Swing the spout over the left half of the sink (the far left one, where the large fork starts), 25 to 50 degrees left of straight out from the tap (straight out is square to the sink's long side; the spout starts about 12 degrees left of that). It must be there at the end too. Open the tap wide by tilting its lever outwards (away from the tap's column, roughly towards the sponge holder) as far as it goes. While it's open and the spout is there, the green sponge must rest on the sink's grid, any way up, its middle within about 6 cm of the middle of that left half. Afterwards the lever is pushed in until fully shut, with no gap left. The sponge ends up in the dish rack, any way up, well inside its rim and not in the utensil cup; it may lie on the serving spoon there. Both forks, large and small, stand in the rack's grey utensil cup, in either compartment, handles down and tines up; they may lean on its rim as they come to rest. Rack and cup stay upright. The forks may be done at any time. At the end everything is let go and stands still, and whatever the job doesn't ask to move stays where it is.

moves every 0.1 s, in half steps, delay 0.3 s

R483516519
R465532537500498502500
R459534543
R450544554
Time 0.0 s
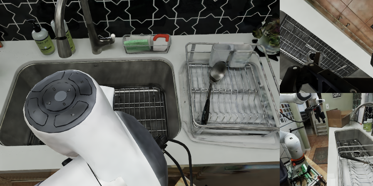C558 R477628289495599515423505436088e552578186

R443546562498496502500
R439550568
R448538556
R446536558498496504500
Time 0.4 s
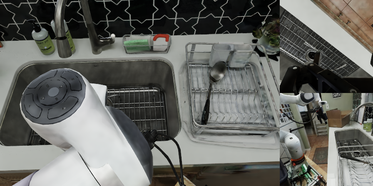C558 R470635296494599515424506435088e548574192

R441534562500496504500
R437536569500496506500
R446528558498496504500
R443532562498496504500
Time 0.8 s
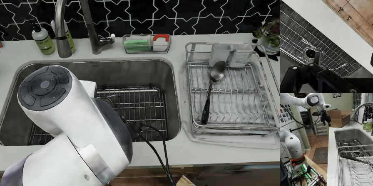C558 R464642302494599515425505434088e543569199

R439534566498494506500
R434538571498494506500
R445530562498494504500
R443532564498496504500
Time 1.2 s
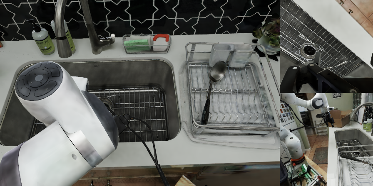C558 R457648309493599514426505433088e536566207

R437534567500494504500
R432538573500494506500
R443532564500494504500
R443536566498494504500
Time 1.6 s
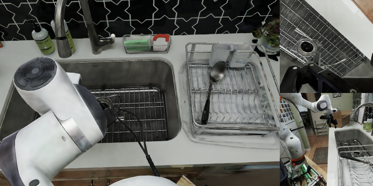C558 R450654317492599514427504432088e528564216

R439536570498494504500
R432540575500494506500
R443532566500496506500
R441536566500496504500
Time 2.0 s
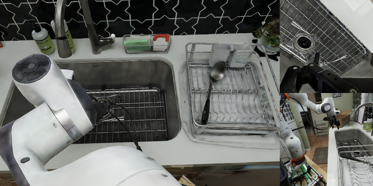C558 R442661325491599513428503430088e519564226

R443534564500496504500
R443530564500494504500
R447528560500494504500
R456522553502496504500
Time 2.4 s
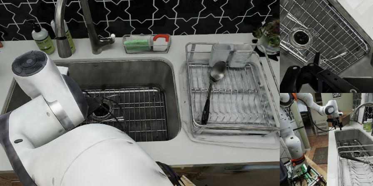C558 R435667332490599512429502430088e511565235

R463516545502496504500
R467510540502496504500
R471506534502496504500
R474504532
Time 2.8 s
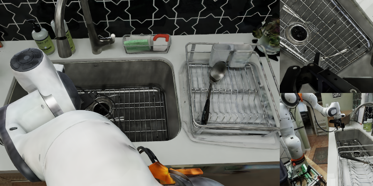C558 R430671337490599512430501429088e506567240

R474504530
R476504528
R476504528502496504500
R478502524502496504500
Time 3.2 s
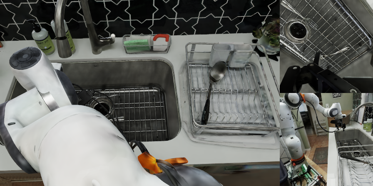C558 R428673340490599512430501429088e503569243

R482500521
R485498517
R487496515
R487494515
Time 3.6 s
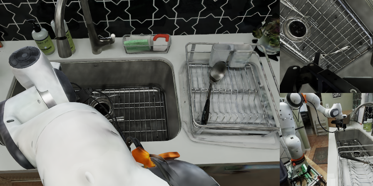C558 R426674342490599511431501428088e501569245

R487494515
R491494511
R495498510
R498500504
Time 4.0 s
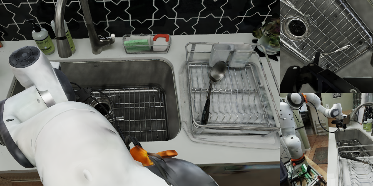C558 R425674342489599512431501428088e501570245

hold
hold
hold
hold
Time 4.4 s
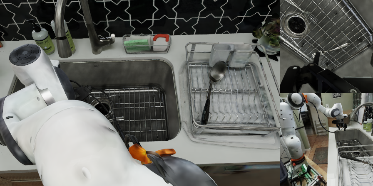C558 R425674344488599512431501427088e500570246

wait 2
R512524501498490496500
R520552500497480492500
R530578500495472486500
R536594501493468483500
R536590501495468484500
R538588505495468484500
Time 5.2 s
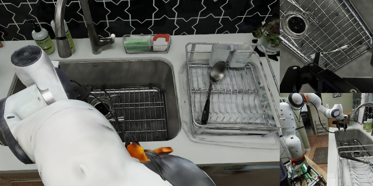C558 R426678344490599510437502422088e499571248

R540586505497464484500
R538576507497468484500
R541578513497466482500
R545580517497462482500
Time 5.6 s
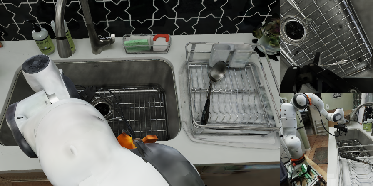C558 R431694343497600505453503412088e494575253

R539568519499466484500
R540568529499464482493
R541568537497462482493
R535558537497466484495
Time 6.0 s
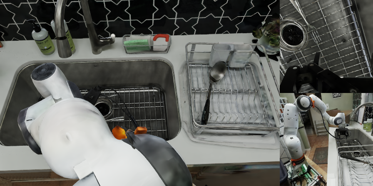C558 R437706344504600502469504405087e491579258

R539558547497466484494
R542558555497464482493
R540550555497468482494
R540546555497470484492
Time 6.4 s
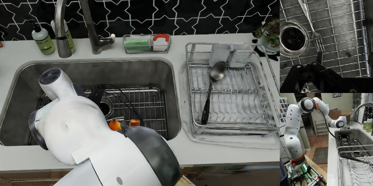C558 R442714348510599502484503401080e489583263

R536538553497472484492
R534530549497474486493
R531524542497478486500
R528518534497482488500
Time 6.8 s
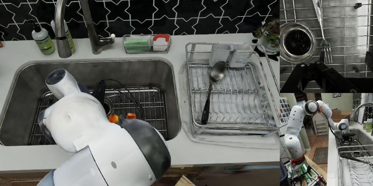C558 R448722356517598503502503400066e486590269

R526514528497486488500
R524508522497488488500
R523506518497490488500
R523504518497492490500
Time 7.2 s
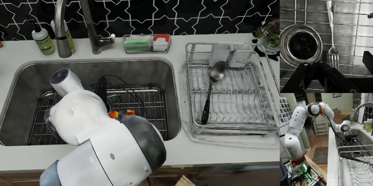C558 R451726361520598505510503401066e485593273

R523506516497492490500
R523506516497492490500
R521504512497494492500
R517500509497496492500
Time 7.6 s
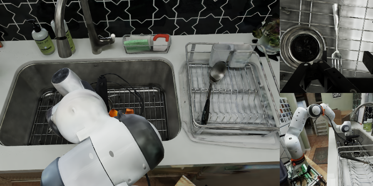C558 R452727363522597505515502401066e485595274

R516496505496498494500
R514494503498498494500
R512494501498500494500
R512494501498500494500
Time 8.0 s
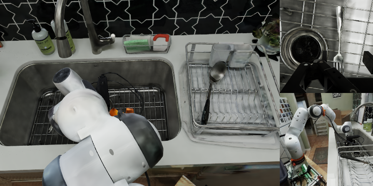C558 R453728364523597505517501401066e485597275

R510494501
R506496500
hold
R498500496
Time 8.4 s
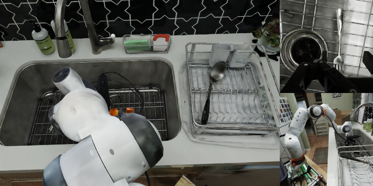C558 R455728365525597505518500402066e485597275

R496502496
R496500498
hold
hold
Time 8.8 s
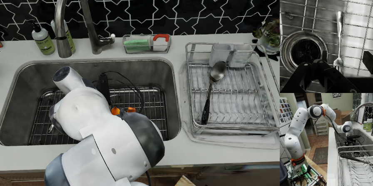C558 R455728365525597504518500402066e485597276

hold
hold
R500526502500500500473
R500548502500500500473
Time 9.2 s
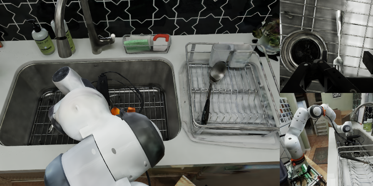C558 R454728365525597504517500401066e485597276

R500558504500500500476
R495562508502500500473
R491558513504500502481
R489550515504500504490
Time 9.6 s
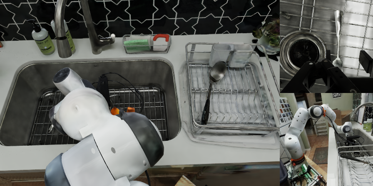C558 R455732363527596502516498401042e484599277

R489540517
R491532515504498504500
R491526515504498504500
R491526513506498504500
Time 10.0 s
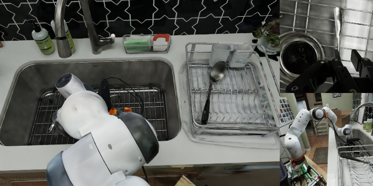C558 R455739364527596502516497401027e483603279

R489526513506498504500
R491526511506498504500
R491522511504498504500
R491516511504498504500
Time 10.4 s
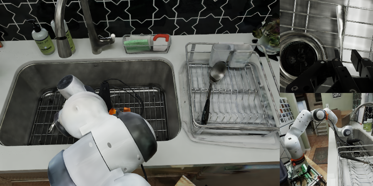C558 R455742364527596502516497401027e482605280

R491512511504498504500
R491508511506498504500
R491506509506498504500
R495506508504500504473
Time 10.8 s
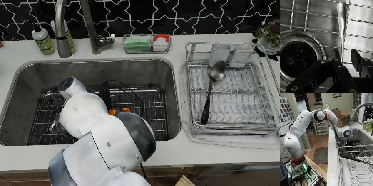C558 R455743364527596502516497401027e482607281

R500504504502500502473
R502502500500500500475
R500502498500500500485
R498500498500500500494
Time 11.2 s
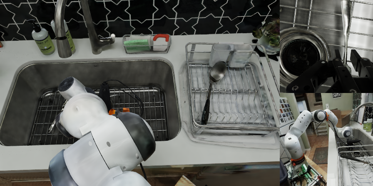C558 R454744365526597504516499401016e482607281

R498500498500500500495
R500500498500500500495
hold
hold
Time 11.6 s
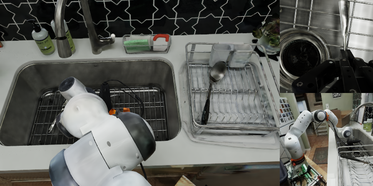C558 R454744366526597504516500401006e482606281

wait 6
R502466494
R505434488
R509394483500502500495
R518362475500504500495
R543342465502512504495
R565334459503520508495
R563376457502518506495
R580382454501526510495
